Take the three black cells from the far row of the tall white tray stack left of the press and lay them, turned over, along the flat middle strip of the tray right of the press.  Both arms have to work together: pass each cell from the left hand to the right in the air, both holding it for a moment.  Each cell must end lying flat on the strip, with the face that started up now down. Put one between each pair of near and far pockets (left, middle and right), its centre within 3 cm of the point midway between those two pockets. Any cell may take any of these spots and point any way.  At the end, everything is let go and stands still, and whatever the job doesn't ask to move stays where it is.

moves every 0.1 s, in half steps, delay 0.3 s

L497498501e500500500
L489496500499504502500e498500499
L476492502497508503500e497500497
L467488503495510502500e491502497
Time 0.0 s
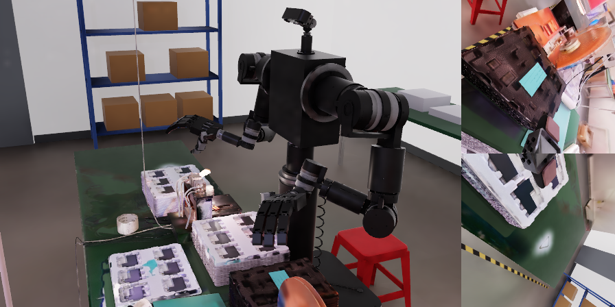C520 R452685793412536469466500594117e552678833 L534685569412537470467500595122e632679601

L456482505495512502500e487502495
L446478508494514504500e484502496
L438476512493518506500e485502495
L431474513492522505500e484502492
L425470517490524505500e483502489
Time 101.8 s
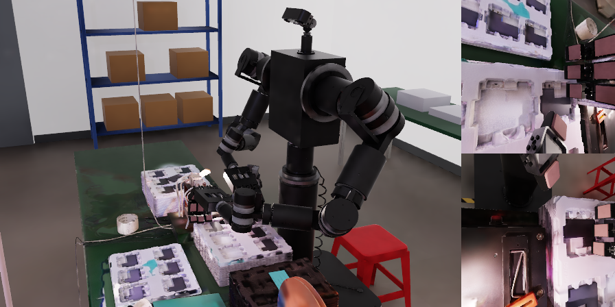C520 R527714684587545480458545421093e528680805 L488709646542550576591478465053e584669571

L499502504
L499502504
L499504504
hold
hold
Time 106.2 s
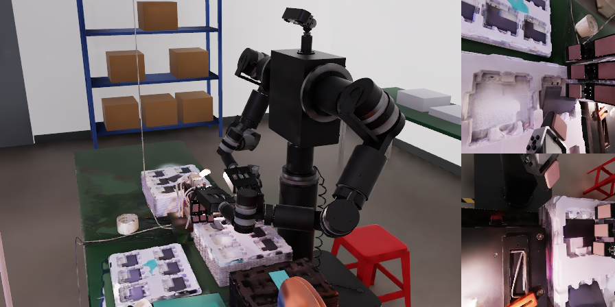C520 R527714684587545480458545421093e528680805 L490711648542550576591478465053e586670572

L509490503
L510488502
L512490502
L508496503
hold
hold
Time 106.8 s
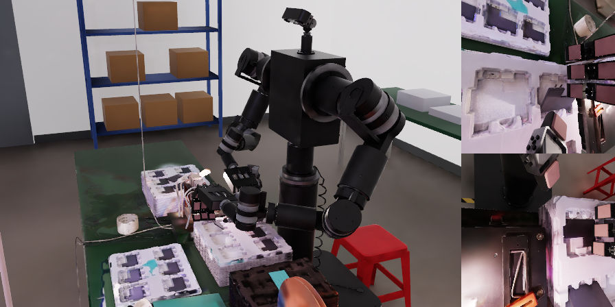C520 R527714684587545480458545421093e528680805 L491709649542550576591478465053e587670571

hold
L506496502
L511492504
L513492505
L513494505
L511496504
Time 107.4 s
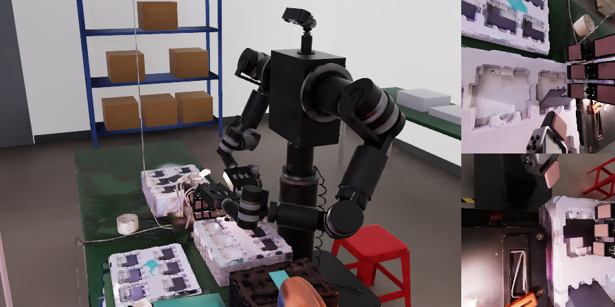C520 R527714684587545480458545421093e528680805 L493708650542550576591478464053e589671571

L509498503
L506500502
hold
hold
hold
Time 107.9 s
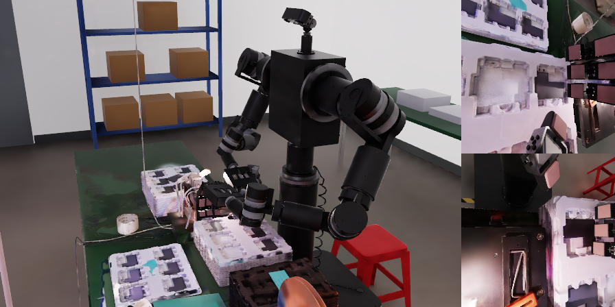C520 R527714684587545480458545421093e528680805 L496707651542550576591478464053e592671570

L489502494
L478506490
L475506493
L477504494
L487502495
L491508497
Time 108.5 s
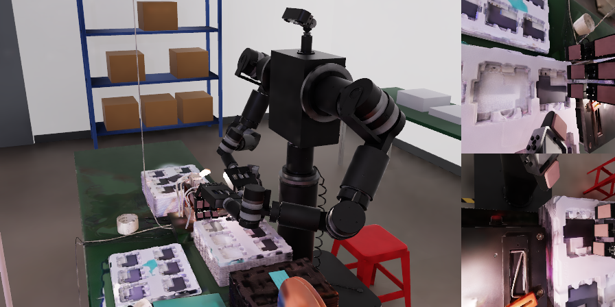C520 R527714684587545480458545421093e528680805 L493708649542550576591478465053e590671570

L489512496
L488510498
L490510498
L492510497
L494506498
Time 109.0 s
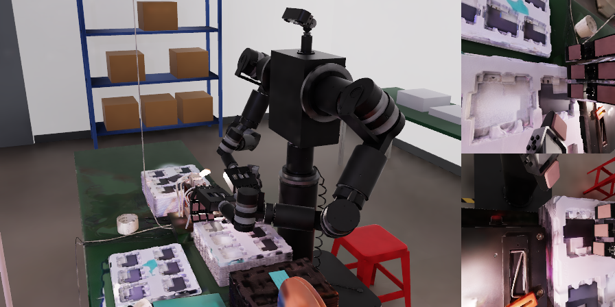C520 R527714684587545480458545421093e528680805 L489710648542550576591478465053e586670572

L496506499
L498510499
L499510502
L499508502
L500506500
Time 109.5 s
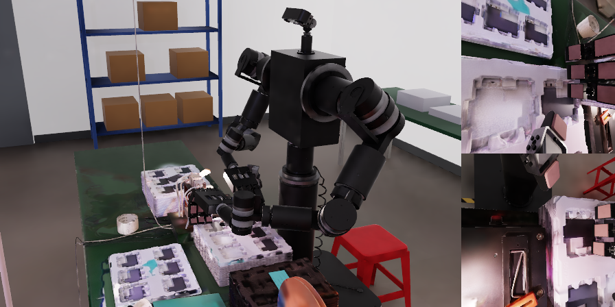C520 R527714684587545480458545421093e528680805 L488713647542550576591478465053e584670573

L500506500
L500506500
L500506500
L499504502
L499504502
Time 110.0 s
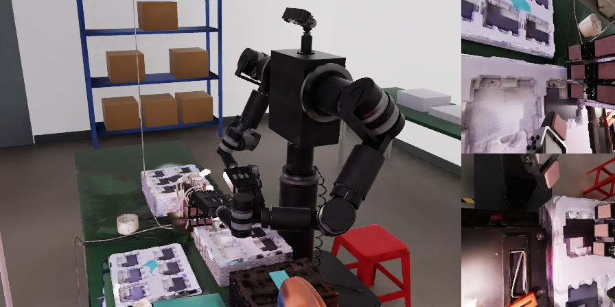C520 R527714684587545480458545421093e528680805 L488715647542550576591478465053e584670574

L500504500
L502504501
L502504501
hold
L504502501
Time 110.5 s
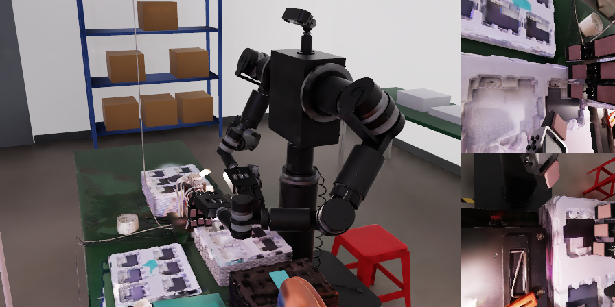C520 R527714684587545480458545421093e528680805 L488716647542550576591478465053e583670574

L506502502
L504502501
L504502501
L504502501
L504502501
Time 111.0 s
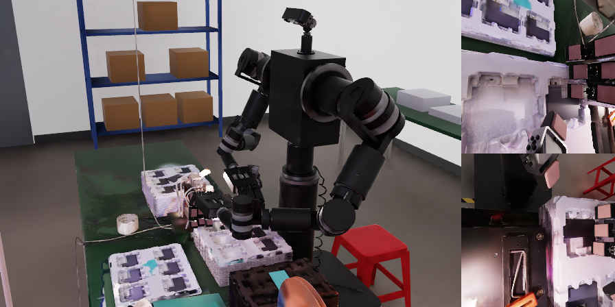C520 R527714684587545480458545421093e528680805 L488716648542550576591478464053e584670574

hold
hold
hold
hold
L502496501508500501500
